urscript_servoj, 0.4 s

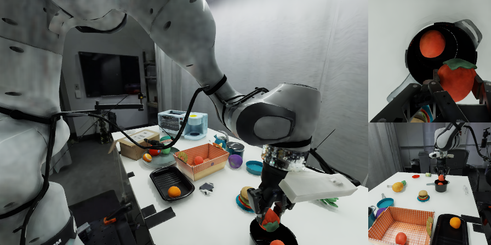R joints -25 17 -7 -124 4 137 -96, 471 -283 128, -5 4 -100, -89 45 6, 43. Camera 107 -411 486, 57 78 -26, 80 -60 -3
servoj([-0.4292, 0.2987, -0.1138, -2.1564, 0.0720, 2.3962, -1.6831])
rq_move(130)

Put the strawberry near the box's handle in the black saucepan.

servoj([-0.4452, 0.3256, -0.1041, -2.1296, 0.0596, 2.4012, -1.6854])
rq_move(244)
